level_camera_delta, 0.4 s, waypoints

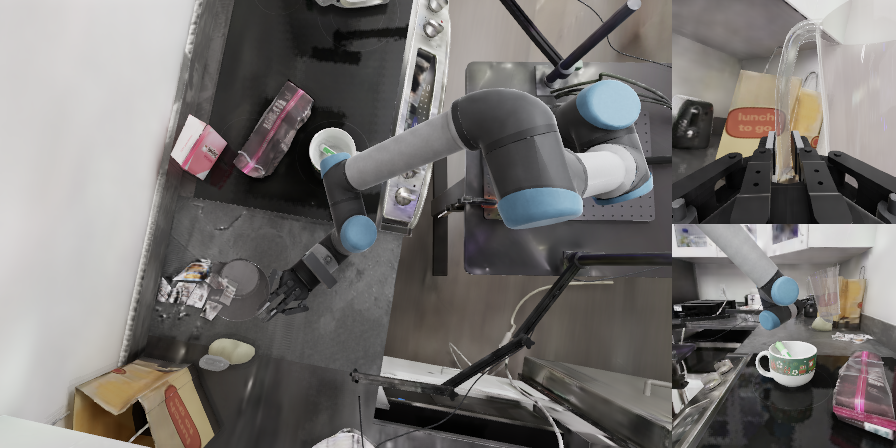R -162 1003 -108, -72 -22 -66, -62 -22 75, 13. Camera 1186, 0 100 9, 100 0 0

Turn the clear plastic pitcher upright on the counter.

R590551552490550468487
